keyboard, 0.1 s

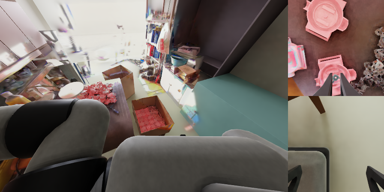R 337 845 173, -1 93 38, 100 1 -1, 89. L -543 537 265, 6 95 29, 99 -1 -14, 10. Base. Camera 563, 1 72 69, 100 -1 0

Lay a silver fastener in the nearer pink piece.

R> x1 L> f1 x10
